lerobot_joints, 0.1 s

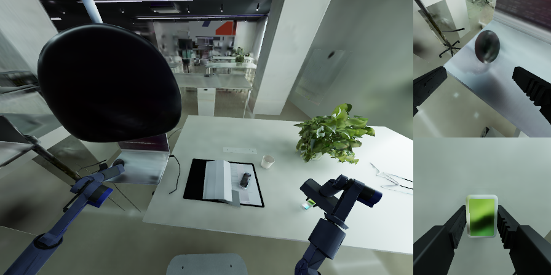R joints -68 96 135 -119 -13 105 15, 435 -589 65, 10 -23 -97, -91 -41 0, 30. L joints 49 71 -61 -109 13 95 -56, 559 520 204, 63 39 -67, 52 -85 0, 82. Base. Camera 175 1 755, 78 -2 -63, -2 -100 0
{"right_j1.pos": -67.8, "right_j2.pos": 95.6, "right_j3.pos": 135.0, "right_j4.pos": -119.2, "right_j5.pos": -12.8, "right_j6.pos": 104.6, "right_j7.pos": 15.5, "right_grip.pos": 37, "left_j1.pos": 49.1, "left_j2.pos": 70.6, "left_j3.pos": -60.5, "left_j4.pos": -108.7, "left_j5.pos": 12.7, "left_j6.pos": 94.7, "left_j7.pos": -56.2, "left_grip.pos": 100, "forward.pos": 0.0, "left.pos": 0.0, "turn_left.pos": 0.0}

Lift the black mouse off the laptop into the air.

{"right_j1.pos": -63.3, "right_j2.pos": 94.9, "right_j3.pos": 132.6, "right_j4.pos": -119.3, "right_j5.pos": -16.4, "right_j6.pos": 108.8, "right_j7.pos": 15.6, "right_grip.pos": 0, "left_j1.pos": 49.1, "left_j2.pos": 70.6, "left_j3.pos": -60.5, "left_j4.pos": -108.7, "left_j5.pos": 12.7, "left_j6.pos": 94.7, "left_j7.pos": -56.2, "left_grip.pos": 100, "forward.pos": 0.0, "left.pos": 0.0, "turn_left.pos": 0.0}
